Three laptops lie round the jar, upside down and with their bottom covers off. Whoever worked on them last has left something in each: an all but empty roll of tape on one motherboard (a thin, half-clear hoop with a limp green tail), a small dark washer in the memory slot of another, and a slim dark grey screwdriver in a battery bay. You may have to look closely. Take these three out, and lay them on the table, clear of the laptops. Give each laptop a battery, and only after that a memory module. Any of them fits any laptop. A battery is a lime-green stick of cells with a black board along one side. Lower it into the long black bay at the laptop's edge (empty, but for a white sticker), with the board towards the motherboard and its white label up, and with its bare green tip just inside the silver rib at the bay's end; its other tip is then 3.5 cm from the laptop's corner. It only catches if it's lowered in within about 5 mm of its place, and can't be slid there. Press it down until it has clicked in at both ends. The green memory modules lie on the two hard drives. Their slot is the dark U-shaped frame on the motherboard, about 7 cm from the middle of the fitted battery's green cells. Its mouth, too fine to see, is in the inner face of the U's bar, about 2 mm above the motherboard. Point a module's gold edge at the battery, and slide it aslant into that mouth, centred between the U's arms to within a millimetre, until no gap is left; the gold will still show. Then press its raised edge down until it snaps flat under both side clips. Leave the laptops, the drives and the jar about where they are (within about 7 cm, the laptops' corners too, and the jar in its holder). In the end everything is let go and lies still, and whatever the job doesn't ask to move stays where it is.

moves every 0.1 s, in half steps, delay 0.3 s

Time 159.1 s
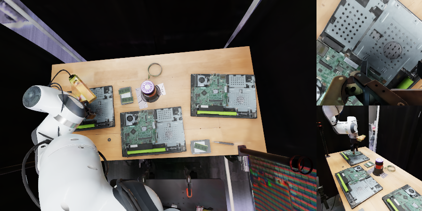C580 R397693278501600504572502431079e473573200

R561510555496444502500
R559510558496444502500
R557510559496444502500
R556510561496444502500
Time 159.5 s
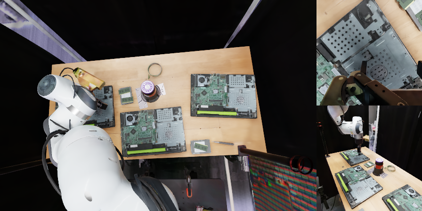C580 R409693286502600503589500454079e479574202

R556510561495444503500
R555510562496444505500
R555510562496444505500
R535510545496460505500
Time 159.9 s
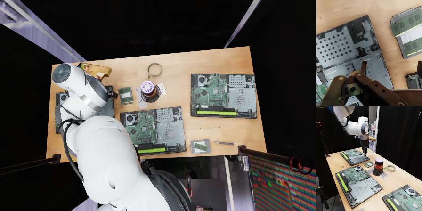C580 R419693293503600502597498477079e484576205

R527514542496464505500
R523516538496466505500
R518518534499468504500
R511526528499478504500
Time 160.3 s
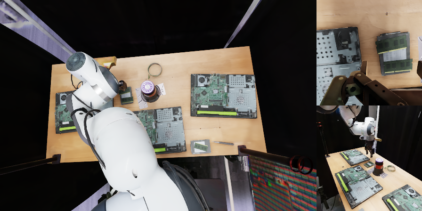C580 R430694301503600501600497506079e489579209

R504534520498486506500e530544526
R497536513498492506500e530544526
R492534512499496507500
R492532512499498507500
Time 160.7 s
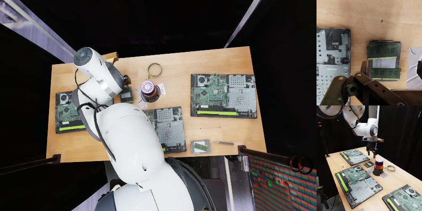C580 R434695305503600500598497520079e492583211

R492528512500500506500
R489524509
R489522509500498506500e521534515
R488518511500498506500e521530515
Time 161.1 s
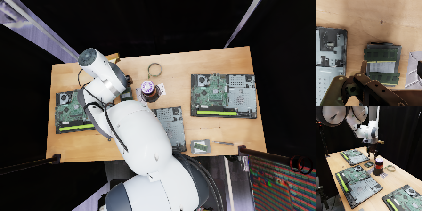C580 R435700306503600500597497523079e494586213

R488514508499500507500
R491510508499504507500
R489506507500504506500
R490504505500504506500
